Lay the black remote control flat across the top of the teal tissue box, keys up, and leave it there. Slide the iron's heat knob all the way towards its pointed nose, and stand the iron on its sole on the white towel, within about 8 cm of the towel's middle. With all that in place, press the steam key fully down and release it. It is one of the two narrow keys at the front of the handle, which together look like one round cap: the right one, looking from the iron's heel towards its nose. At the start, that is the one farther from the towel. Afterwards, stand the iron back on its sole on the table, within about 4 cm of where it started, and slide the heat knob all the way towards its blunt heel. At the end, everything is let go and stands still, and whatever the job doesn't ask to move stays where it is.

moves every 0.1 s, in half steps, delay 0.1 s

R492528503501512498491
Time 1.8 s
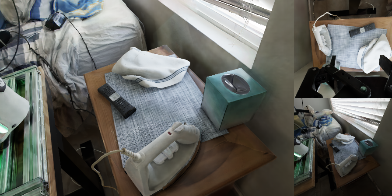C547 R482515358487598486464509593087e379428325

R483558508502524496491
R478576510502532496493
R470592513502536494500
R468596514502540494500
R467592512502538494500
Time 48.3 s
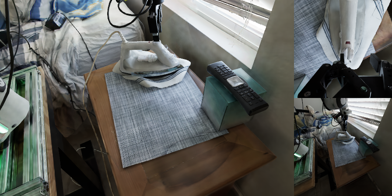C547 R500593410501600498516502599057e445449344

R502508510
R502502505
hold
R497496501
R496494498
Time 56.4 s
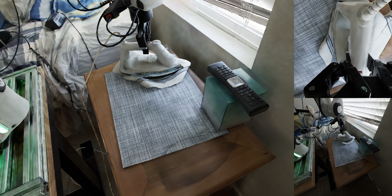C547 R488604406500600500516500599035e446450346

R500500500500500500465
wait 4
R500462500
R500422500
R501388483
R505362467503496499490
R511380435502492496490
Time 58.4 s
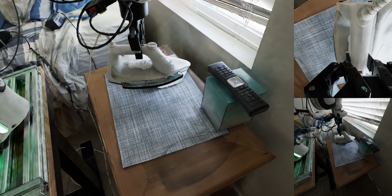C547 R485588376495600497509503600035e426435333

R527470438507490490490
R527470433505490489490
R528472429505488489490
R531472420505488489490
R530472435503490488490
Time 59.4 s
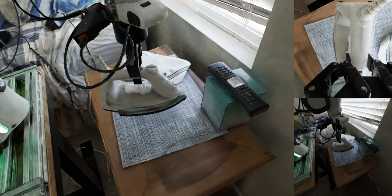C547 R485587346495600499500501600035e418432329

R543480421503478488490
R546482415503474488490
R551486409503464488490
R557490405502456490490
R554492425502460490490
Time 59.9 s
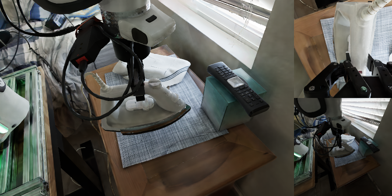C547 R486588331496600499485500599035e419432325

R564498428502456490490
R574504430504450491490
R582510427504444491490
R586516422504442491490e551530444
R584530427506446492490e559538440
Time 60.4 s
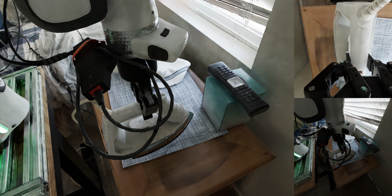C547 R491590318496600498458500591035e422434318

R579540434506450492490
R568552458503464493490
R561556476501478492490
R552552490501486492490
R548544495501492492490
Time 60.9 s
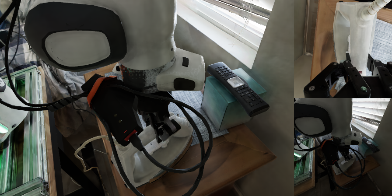C547 R495599309496600500441498581035e431440310

R545528496501496492490
R544518493500498491490
R543514490500498491490
R543512492500498491490
R541512492500498491490
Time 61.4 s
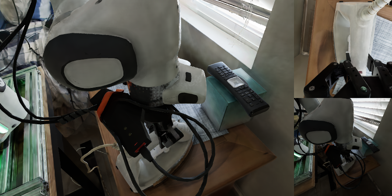C547 R496605310496600500440497580035e436445308

R538508493500498491490
R538510493500498491490
R537510494500500491490
R537508494500500491490
R535506494500498491490
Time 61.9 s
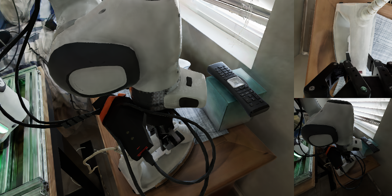C547 R496607309496600500440498580035e438446307

R535506494500498491490
R535506494500498491490
R535506495501500492490
R535506495501500492490
R530506496501500494490
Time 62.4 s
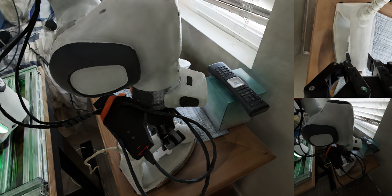C547 R498607309498600500440499580035e439446308

R524506495
R514506497
R506504501
R499504502
R497504503
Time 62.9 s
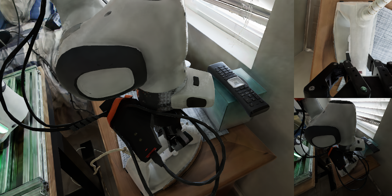C547 R501607308500600500440501580035e440447307

R497504503
R497504503
R497504503
R497504503
R497504503
R497504503
R497504503
R497504503
R497504503502500501523
R497504503502500501523
R497504503502500501523
R496504500499500502517
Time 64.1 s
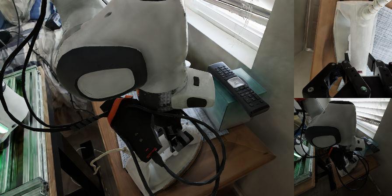C547 R502608309501600500440500580048e440448307

R494498499499500502509
R494494498
R495490496
R495490496
R495490496
R495490496
R495492496
R494492498
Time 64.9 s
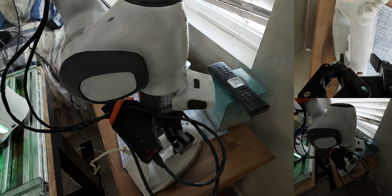C547 R502608309501600500440500580058e441448308

R500494500486500492530
R506496502475500483530
R509500510470500478527
R510496522475500478519
R509500524477500482510
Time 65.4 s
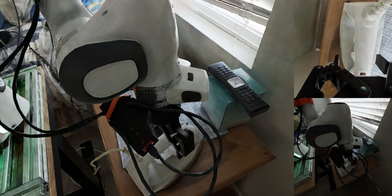C547 R503608307508599488440514579081e443448318

R512498518481500483500
R509510510479500482500
R512512503481500483500
R515516500474498480500
R520518498465498476500
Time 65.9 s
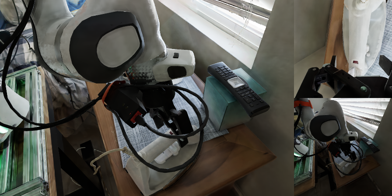C547 R504605311519595476444531577087e445451345

R527518494456498470500e471672773
R536524487459496474500
R542526479464494478500
R539520471474494484500
R537516464485496489500
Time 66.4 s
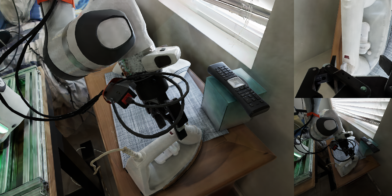C547 R506607313530585458450552569087e440469381

R537514466492496492500
R536514472496496494500
R535516476
R533520479
R529518482
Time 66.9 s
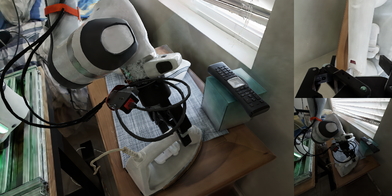C547 R508609309533582454451557566087e440478387

R525518487
R521516492
R520516494
R519514495
R518514495
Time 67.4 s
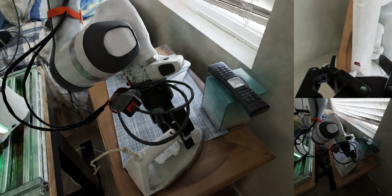C547 R510609308534582453451558566087e442480387

R515514496
R511512496
R506506496
hold
hold
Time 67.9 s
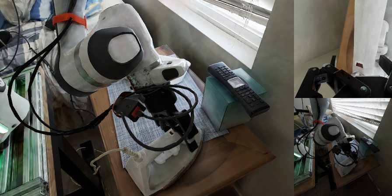C547 R512612307535582454451558565087e443483386

R499496502
R499496502
R499496502
R499496502
R499496502
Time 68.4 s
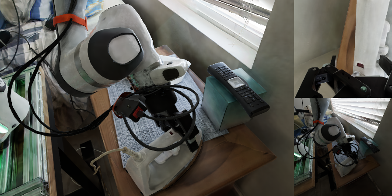C547 R512612307535582454450558565087e444483386

R499496502
R499496502
R499496502
R491498492500502500500
R480500480500504500500
R472502475
R465502470
R463504469
R471504472e504512500
R473504473e504512502
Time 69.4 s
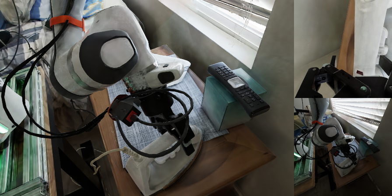C547 R509611305535582454452557567087e444483386

R474506475
R470508478
R470508478
R470508478
R476508481
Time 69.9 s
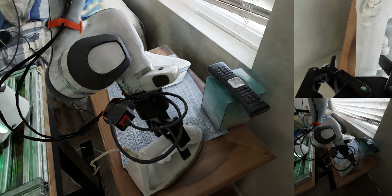C547 R506611302535582454452558566087e444484386

R479508482
R485508485
R486508487
R486508487
R486508487
R488506488
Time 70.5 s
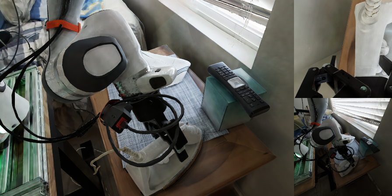C547 R505611302534582454452557566087e445484386

R493506491
R494504493
R494504493
R495502496
R497502497
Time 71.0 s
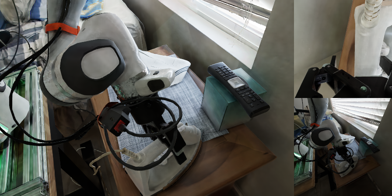C547 R504612300534582454451558566087e444486387

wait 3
R495476517
R490454533
R485412550
R479376567
R475352583
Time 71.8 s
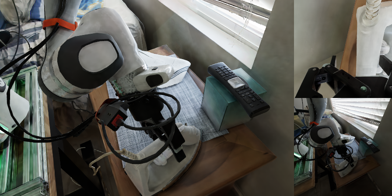C547 R504605301535579450452561564087e438479388

R468344593509500504500
R466390579513500506500
R465440561517500507500
R472480540516500509500
R488492523511498505500
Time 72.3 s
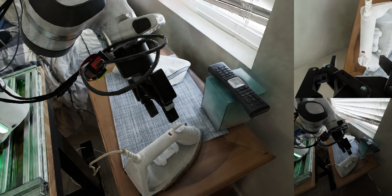C547 R501587311535579450453561564087e421458386

R504490517507498503500
R510488517506496501500
R511488516506496501500
R510490513
R509494510
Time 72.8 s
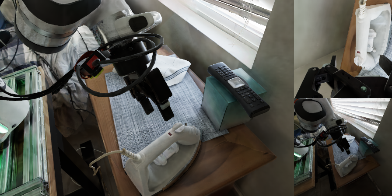C547 R499586312534582453452558566087e421454382

R506498507
R506500502
hold
R502500496
hold
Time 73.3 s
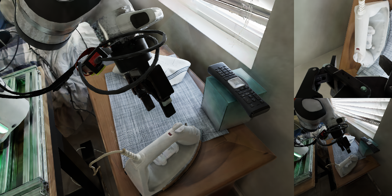C547 R500586313534582454451557567087e420452380

hold
hold
hold
hold
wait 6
R503500503
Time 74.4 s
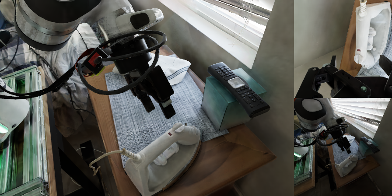C547 R500586313534582454451557566087e420452381

R502500505
R500502504
hold
hold
hold
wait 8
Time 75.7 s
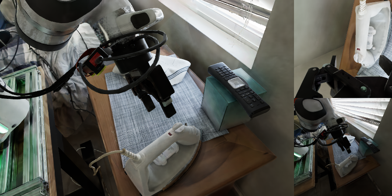C547 R500586313534582454451557566087e420452381

hold
hold
hold
hold
hold
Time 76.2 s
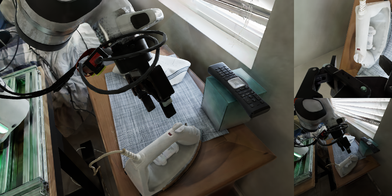C547 R500586313534582454451557566087e420453381

done
